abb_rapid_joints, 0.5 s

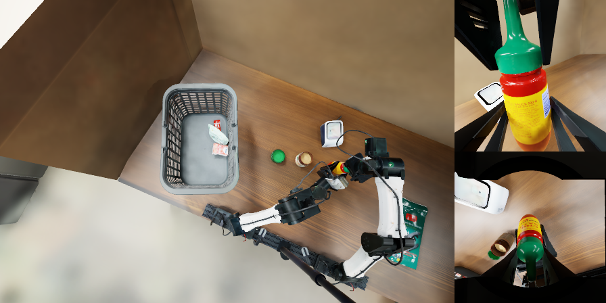R joints 21 125 127 -86 -1 56, 409 -90 183, 7 5 -100, -57 -82 -8, 41. L joints -44 134 52 84 -18 15, 418 -88 111, 90 -44 4, -42 -87 -25, 59. Camera 92 328 1199, 17 7 -98, 41 -91 0
T_ROB_R: MoveAbsJ [21.0,125.4,126.6,-86.5,-1.0,55.8], vmax, fine, tool0;
T_ROB_R: g_MoveTo 40.9;
T_ROB_L: MoveAbsJ [-44.4,134.2,52.3,83.8,-18.1,14.6], vmax, fine, tool0;
T_ROB_L: g_MoveTo 58.6;

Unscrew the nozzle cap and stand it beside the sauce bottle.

T_ROB_R: MoveAbsJ [21.2,125.0,125.8,-85.9,0.5,-8.3], vmax, fine, tool0;
T_ROB_R: g_MoveTo 0.0;
T_ROB_L: MoveAbsJ [-44.3,134.6,52.5,84.1,-17.2,14.6], vmax, fine, tool0;
T_ROB_L: g_MoveTo 18.0;
